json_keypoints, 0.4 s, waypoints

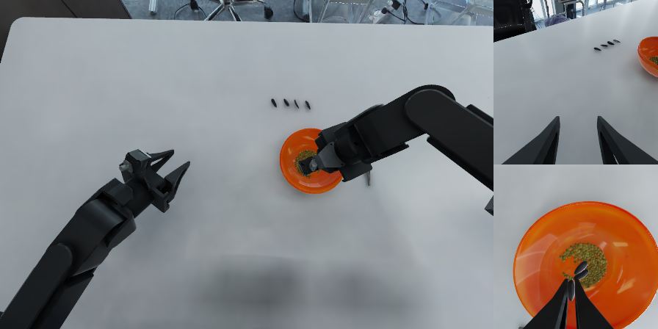R 456 -137 63, -9 25 -96, 91 41 2, 7. L 453 165 100, 72 -51 -47, -58 -81 0, 39. Camera 349 22 552, 21 1 -98, 1 -100 0
{"right": {"points": [466.7, -167.1, 179.0, 443.4, -142.8, 63.1, 467.8, -131.9, 63.5]}, "left": {"points": [367.1, 226.9, 156.9, 436.2, 141.4, 100.5, 470.6, 189.5, 100.5]}}

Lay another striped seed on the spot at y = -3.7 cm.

{"right": {"points": [467.5, -167.6, 183.8, 444.5, -143.3, 67.8, 468.1, -132.7, 68.3]}, "left": {"points": [367.0, 226.8, 156.9, 435.9, 141.1, 100.3, 470.7, 189.9, 100.4]}}
